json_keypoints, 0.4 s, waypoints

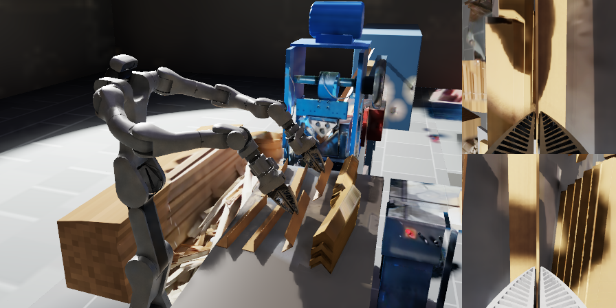R 535 -216 90, 64 1 -77, 77 2 64, 3. L 572 204 92, 64 -1 -77, -77 0 -64, 3. Base. Camera 789 -1664 840, -31 89 -34, 95 33 0
{"right": {"points": [458.2, -216.8, 182.6, 525.9, -216.0, 82.8, 544.0, -215.6, 97.8]}, "left": {"points": [494.6, 206.1, 183.9, 562.8, 204.3, 84.5, 580.6, 204.4, 99.4]}, "base": [0.0, 0.0, 0.000]}

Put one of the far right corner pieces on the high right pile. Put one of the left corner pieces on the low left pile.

{"right": {"points": [462.0, -214.3, 234.2, 563.3, -222.3, 169.6, 572.6, -222.5, 187.3]}, "left": {"points": [480.6, 231.5, 209.8, 583.3, 229.1, 146.9, 592.3, 229.2, 164.8]}, "base": [-0.1, 0.0, 0.000]}
